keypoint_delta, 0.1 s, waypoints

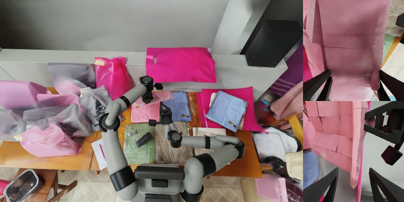R 57 918 519, -29 14 95, -4 -99 13, 54. L -40 916 578, 4 99 -13, 29 -14 -95, 68. Camera 1246, -1 85 53, 100 1 0

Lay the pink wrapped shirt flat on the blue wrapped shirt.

R486503536500506499500498501 L499499499497503512503499495
